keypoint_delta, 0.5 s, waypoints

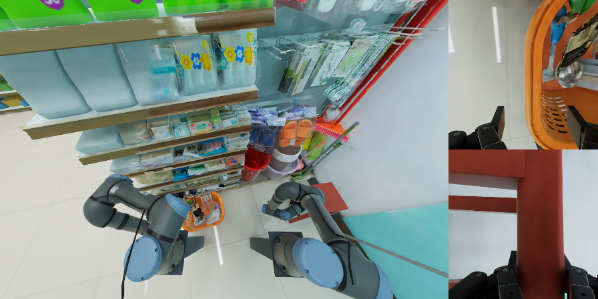R 739 1116 245, 91 -1 42, -1 -100 -1, 41. L -451 1303 146, 26 96 -9, 95 -24 22, 64. Camera 1597, -1 83 56, 100 1 0

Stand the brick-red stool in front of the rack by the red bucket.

R498495497500517501500487503 L500500499495500500503498502
